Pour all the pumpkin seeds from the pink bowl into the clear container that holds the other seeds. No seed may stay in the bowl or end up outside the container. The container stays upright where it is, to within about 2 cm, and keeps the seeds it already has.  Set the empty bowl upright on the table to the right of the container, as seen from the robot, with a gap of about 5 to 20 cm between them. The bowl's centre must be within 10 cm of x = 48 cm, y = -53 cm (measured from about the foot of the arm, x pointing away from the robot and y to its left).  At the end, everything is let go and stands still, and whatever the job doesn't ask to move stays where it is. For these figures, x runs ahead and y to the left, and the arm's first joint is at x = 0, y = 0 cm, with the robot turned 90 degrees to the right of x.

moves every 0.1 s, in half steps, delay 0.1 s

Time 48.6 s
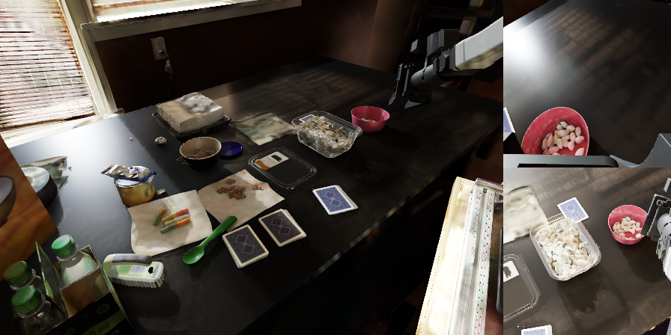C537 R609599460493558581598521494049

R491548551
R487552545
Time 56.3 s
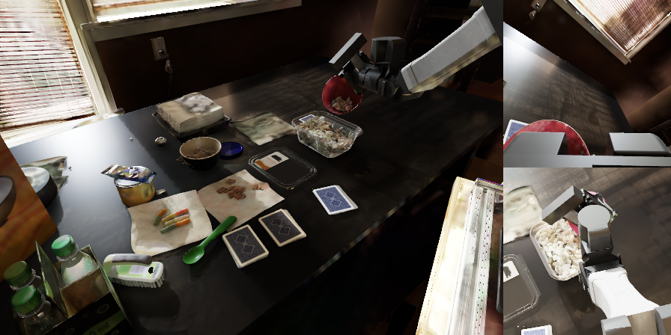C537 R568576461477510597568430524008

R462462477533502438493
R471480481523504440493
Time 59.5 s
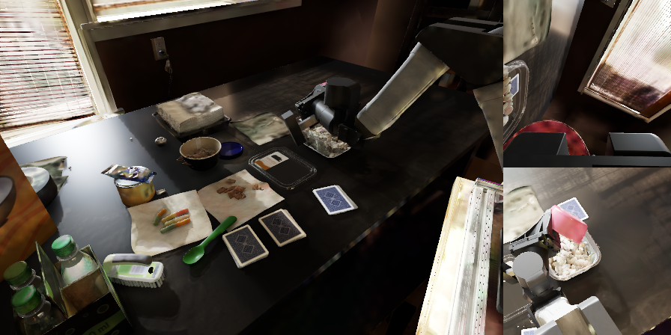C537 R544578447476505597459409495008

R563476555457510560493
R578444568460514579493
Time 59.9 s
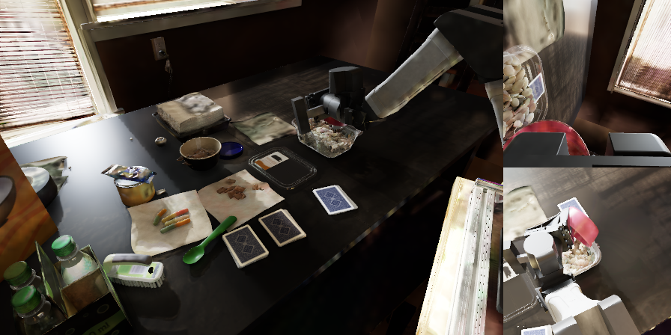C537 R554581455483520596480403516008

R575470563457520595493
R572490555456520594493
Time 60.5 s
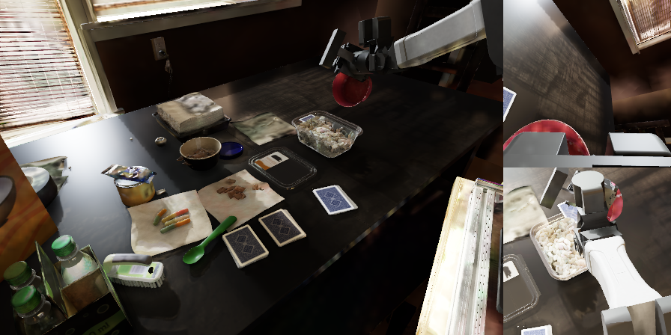C537 R576573472489531595547418532008

R559584540451530590493
R555592534450532592493
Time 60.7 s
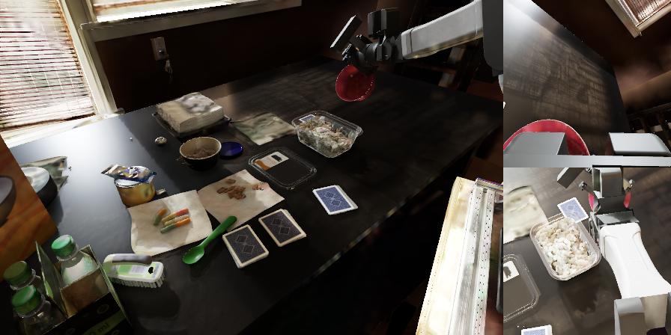C537 R583575477491535593565431532008

R551586528454536591493
R545578526459538591493
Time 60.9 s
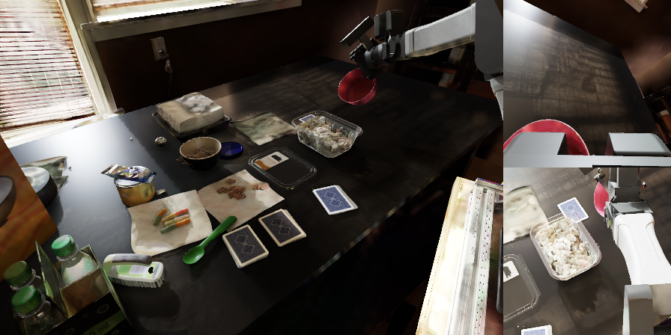C537 R589582481492543590580449531008

R540578524463540591493
R535580524468542591493
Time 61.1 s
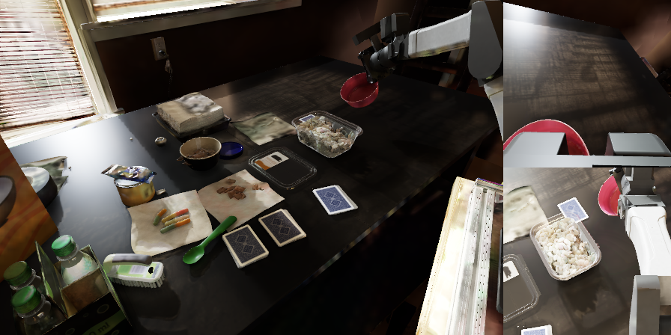C537 R594588484493549587591468525008

R530594521470544590493
R526604522471544588493
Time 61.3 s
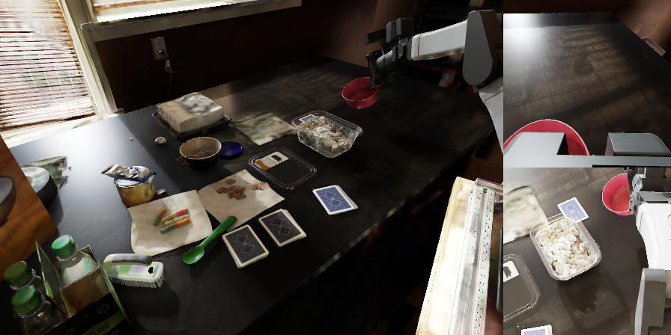C537 R599595487494552585598487515008

R514594517481532566493
R506578516487518545493
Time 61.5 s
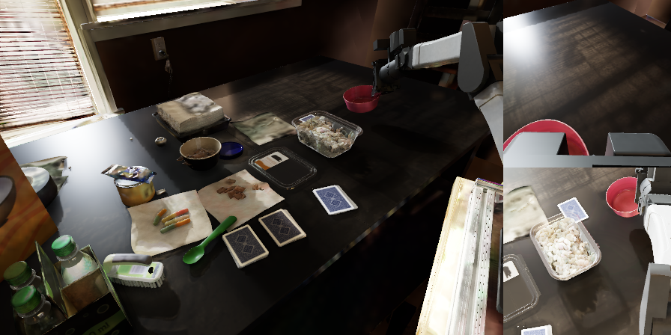C537 R602605489494556582600504504008

R496546509495508528493
R491518511502502520493
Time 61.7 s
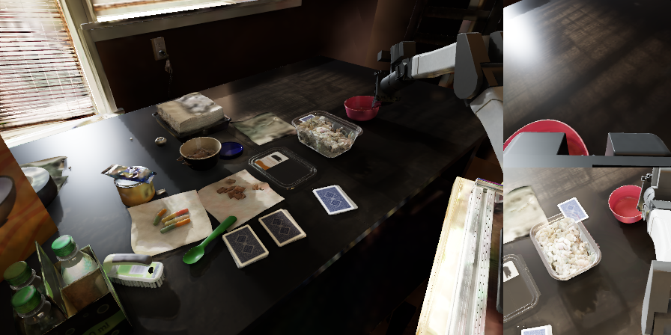C537 R603613489494560580599512497008

R491504511504500517493
R492512508501500513493
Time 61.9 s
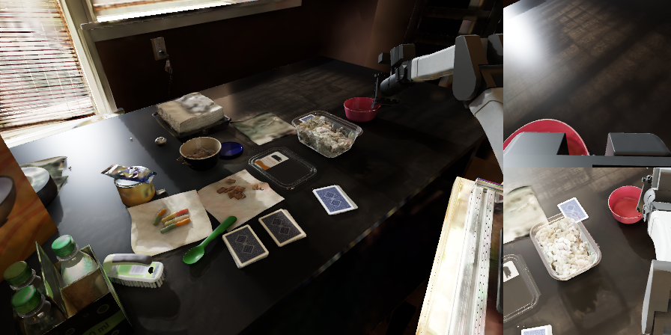C537 R603614489494560580599515497008

R491512505499500513493
R494510504500500511493
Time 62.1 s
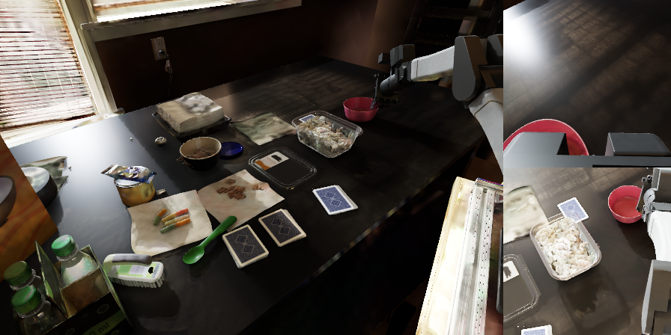C537 R603614489493560580599516497008

R494510504500500511493
R495510502500500511493
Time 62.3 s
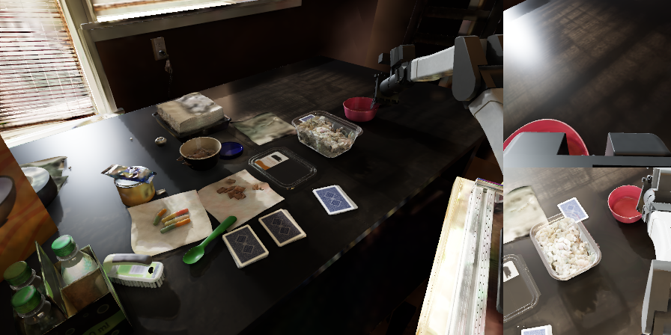C537 R603614490493559580599516496007

R495510502500498511493
R495510502500498511493
R495508502499498508493
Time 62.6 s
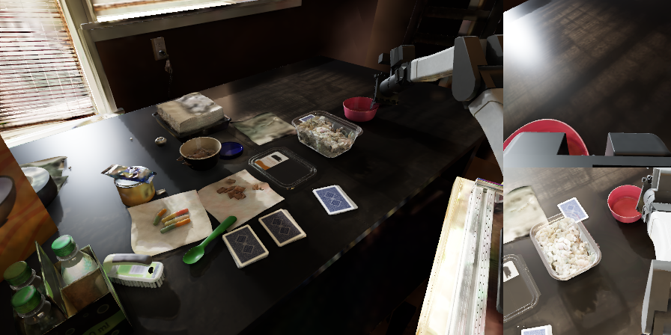C537 R602615490492559580598517497007

R500506500498500506493
hold
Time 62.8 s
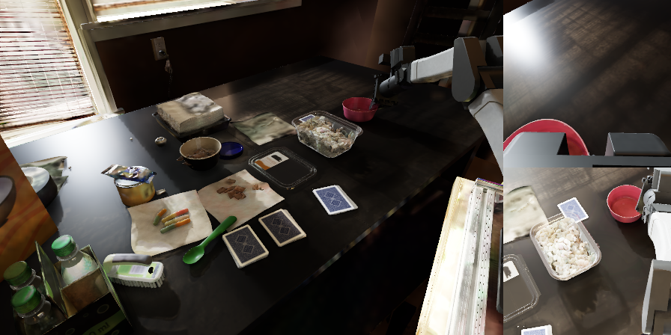C537 R602615490491559580598519497007

hold
hold
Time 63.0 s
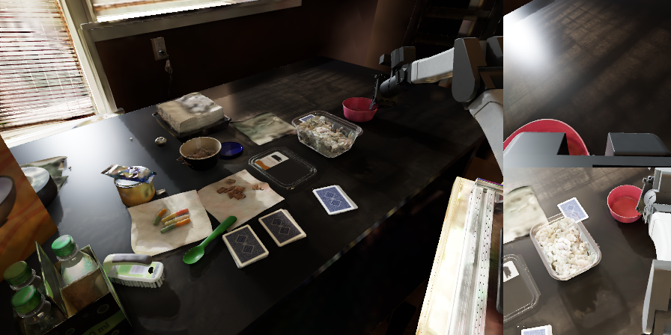C537 R602615490490559580598521497007

hold
hold
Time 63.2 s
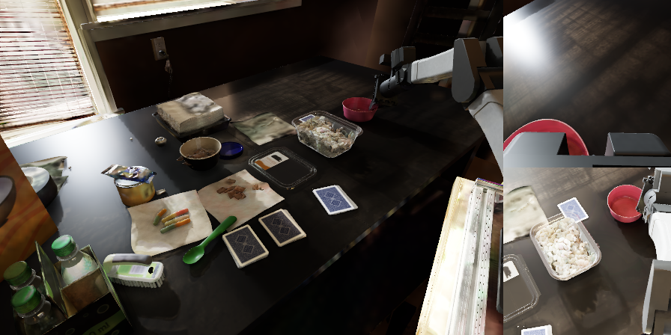C537 R602615490490559580598521497007

hold
R502500496498500499530
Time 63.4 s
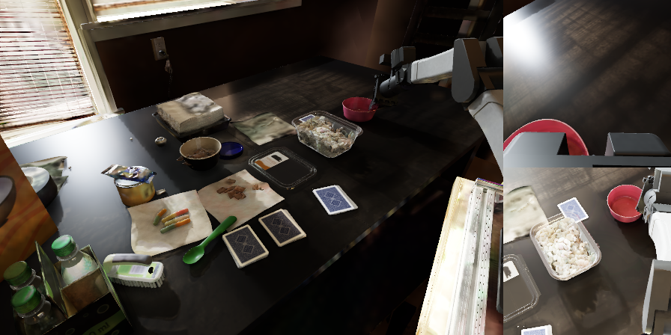C537 R602615490490559580598521497007

R502500496498500499530
R502498496498500499527
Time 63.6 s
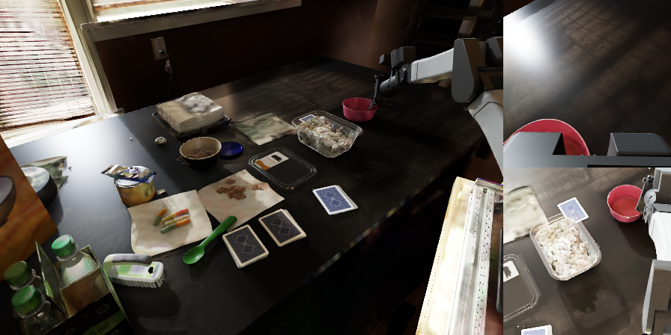C537 R602616490490559580598521497021

R501496498500500500505
R502492501
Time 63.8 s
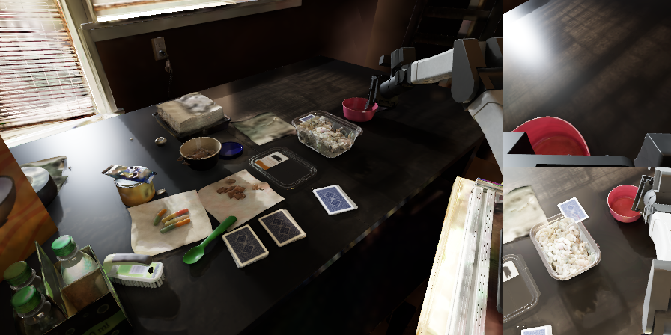C537 R602616490490560580598521497039

R502490501
R500480500
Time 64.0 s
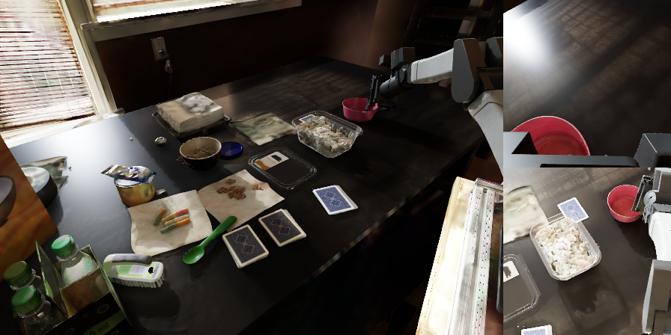C537 R602616490490560580598521497037

R501468498
R500438489
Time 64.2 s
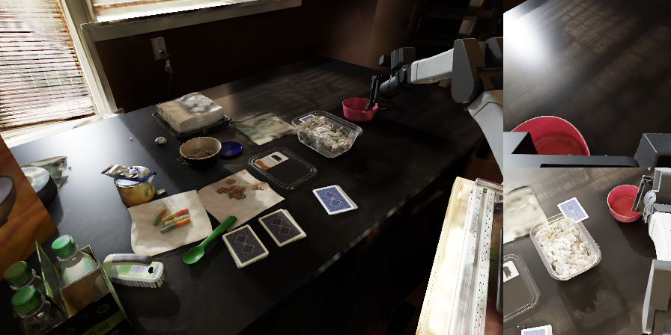C537 R602616490490560579598521497037

R500406480
R499378461
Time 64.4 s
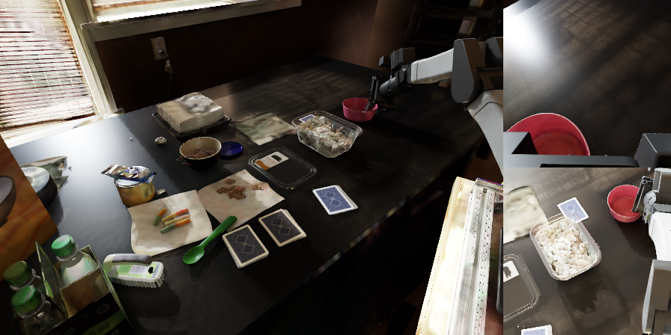C537 R602617488490562578598521496037

R499350445509500499500
R500360459513500499530
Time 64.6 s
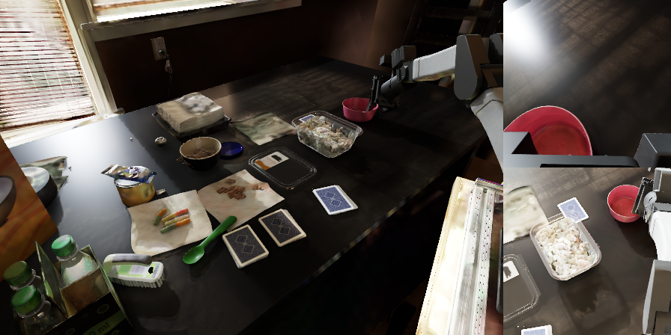C537 R602614485490564576598521496037

R499378467515500500530
R499414467512500498518
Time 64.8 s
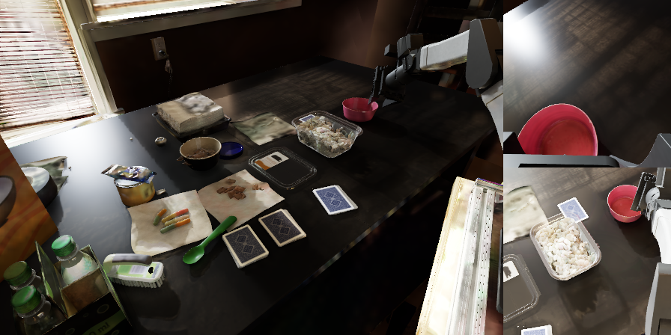C537 R602605482490562577598521496059

R498444460507500499500
R499446467509500499500
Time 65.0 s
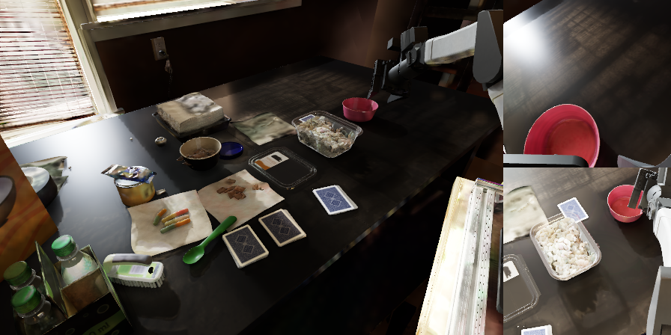C537 R602603479490563577598521496068

R499434478513500499500
R498420488518500499500
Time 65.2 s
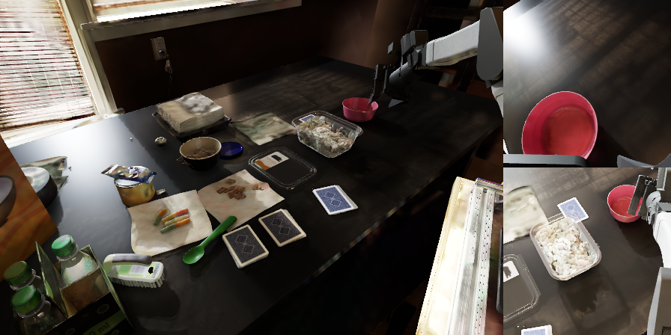C537 R602605475490566575598521495067

R499414493520500500507
R498416495520500498507
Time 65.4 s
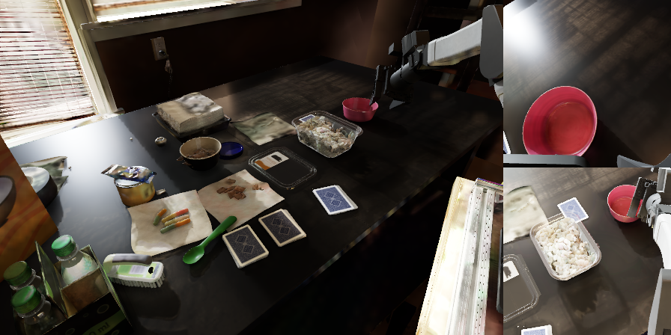C537 R602604473490566574598520495068

R497420492520500500505
R497426492520500500500
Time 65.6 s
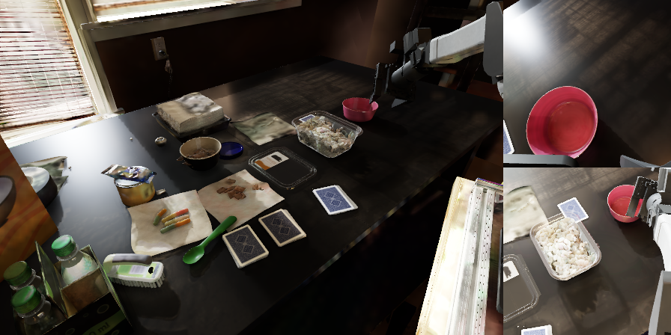C537 R602603472490566574598520495074

R499430497520500500500
R498430504520500500500
